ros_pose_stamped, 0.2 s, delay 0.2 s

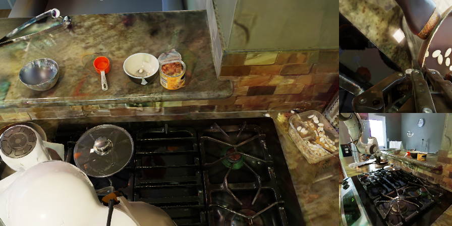R 568 406 75, 30 33 -89, 59 67 45, 5. Camera 150 -3 873, 61 -1 -79, -3 -100 -1
pose: {position: {x: 0.5682, y: 0.4059, z: 0.0755}, orientation: {x: 0.346, y: 0.910, z: 0.214, w: 0.085}}
gripper: {position: 0.0050}

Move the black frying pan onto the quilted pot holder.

pose: {position: {x: 0.5825, y: 0.4166, z: 0.0419}, orientation: {x: 0.343, y: 0.908, z: 0.224, w: 0.090}}
gripper: {position: 0.0004}
